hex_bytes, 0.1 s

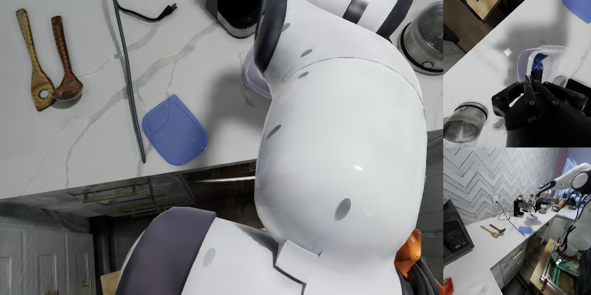R 191 639 385, -8 100 3, -88 -9 46, 5. Camera 763, 0 96 27, 100 0 0

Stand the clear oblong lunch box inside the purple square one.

8027F286B8088097F0FFF
